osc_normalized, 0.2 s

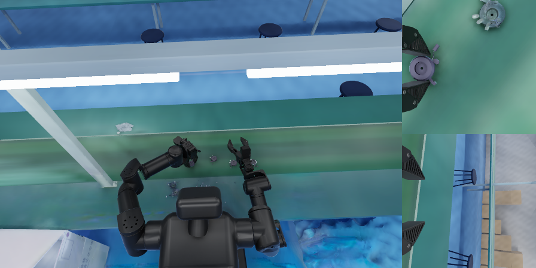R 588 -234 158, 95 17 -25, 17 -98 0, 66. L 509 51 26, 0 -2 -100, 62 -78 2, 41. Camera -160 -26 1324, 57 0 -82, -3 -100 -3

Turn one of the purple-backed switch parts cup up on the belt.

[-0.075, 0.130, -0.011, 0.044, 0.011, 0.204, -0.23, -0.015, 0.000, 0.139, -0.238, -0.004, -0.079, 0.49]
